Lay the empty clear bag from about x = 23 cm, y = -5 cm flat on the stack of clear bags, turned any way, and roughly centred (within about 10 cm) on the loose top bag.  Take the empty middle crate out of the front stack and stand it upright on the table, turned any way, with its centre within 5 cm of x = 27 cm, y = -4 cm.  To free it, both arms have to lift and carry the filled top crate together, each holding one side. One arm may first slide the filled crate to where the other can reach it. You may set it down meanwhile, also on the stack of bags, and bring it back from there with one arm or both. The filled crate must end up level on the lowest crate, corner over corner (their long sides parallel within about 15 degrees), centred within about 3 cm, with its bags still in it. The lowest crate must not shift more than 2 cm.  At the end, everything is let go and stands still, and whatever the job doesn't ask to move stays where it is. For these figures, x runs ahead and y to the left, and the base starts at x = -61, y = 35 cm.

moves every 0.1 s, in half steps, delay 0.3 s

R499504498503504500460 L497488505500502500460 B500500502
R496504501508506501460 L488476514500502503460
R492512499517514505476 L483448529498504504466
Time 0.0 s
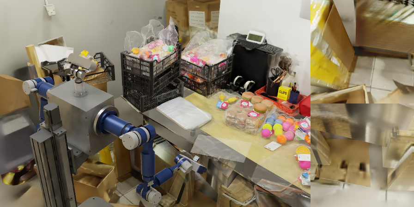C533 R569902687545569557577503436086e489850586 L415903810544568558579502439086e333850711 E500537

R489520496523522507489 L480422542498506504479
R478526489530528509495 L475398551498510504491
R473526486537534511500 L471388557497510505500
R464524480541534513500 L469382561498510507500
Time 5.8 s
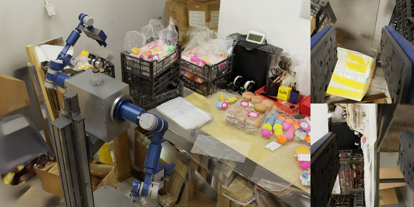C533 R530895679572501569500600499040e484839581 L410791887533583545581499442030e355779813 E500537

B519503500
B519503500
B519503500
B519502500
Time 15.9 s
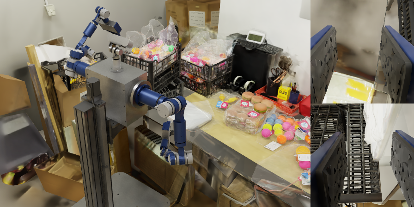C533 R525886780511504599502600495030e533847643 L432791921533583545581499442030e377779847 E500537

R509374521477480462500
R507372528477484462500
R505374529476486460500
R500370536474490459500
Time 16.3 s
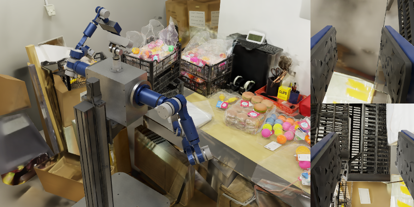C533 R529857783488523597526594480037e555840641 L432791921533583545581499442030e377779847 E500537

R496372542473492460500
R489372550473496460500
R482374554470500460500
R475376559470502463500
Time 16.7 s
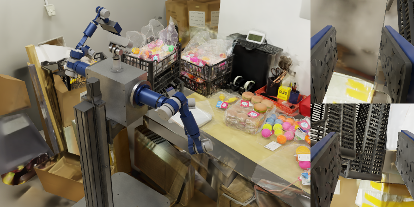C533 R529835789490544589551580467037e557838663 L433791921533583545581499441030e378779847 E500537

R472378561470504463500
R472392554472506466500
R474402547475506469500
R484436531482504478500
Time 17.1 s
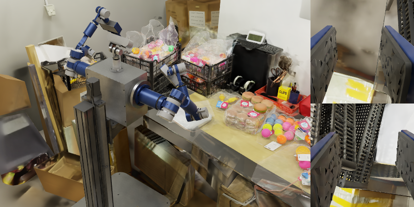C533 R526810801506564576569553450037e554815707 L433791921533583545581499441030e378779847 E500537

R490458519491502489500
R498484507496502495500
R501494502
hold
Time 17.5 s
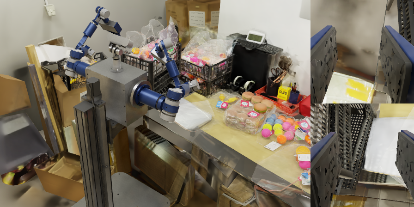C533 R521793810521574564575529441037e543787726 L433791921533583545581499441030e377779847 E500537

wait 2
L510504497498500501508
L521506494497500500508
L545510489495500497500
L564516484492500496500
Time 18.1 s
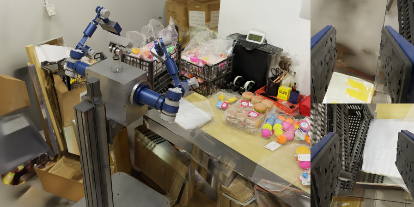C533 R521791810522573564576529441037e542785727 L433792921533583545581500442032e378779847 E500537

L588520478489500496500
L602522474488500494500
L594520476489502493500
L579518480491502495500
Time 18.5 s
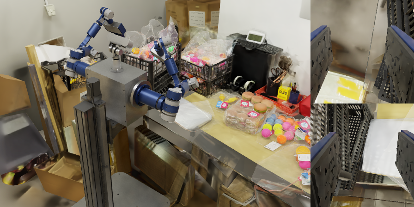C533 R521792810522573564576529441037e542785727 L443795918534585541581496442037e384779847 E500537

L551512487495500497500
L534506491
L513502497
hold
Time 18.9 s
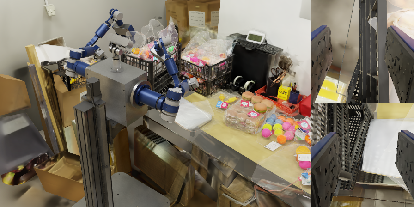C533 R521792810522573564576529441037e542785727 L460799914537586534581488442037e395778846 E500537

hold
hold
hold
L506512501497500500484
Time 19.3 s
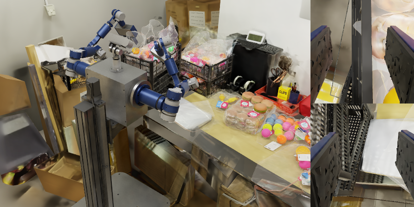C533 R521792810522573564575529441037e542785727 L464799913538586534580488442037e398778845 E500537

L513524503497500500484
L519536505499500498494
L522544505
L515544503
L510540502
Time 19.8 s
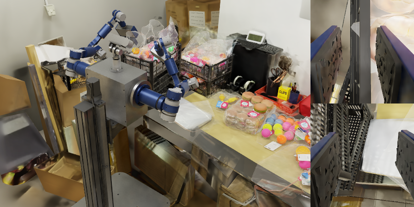C533 R521792810522573564575529441037e542785727 L465802914539586534581486442023e398779845 E500537

L507532502
L505526503
L503518500499500498478
L502510499499500498478
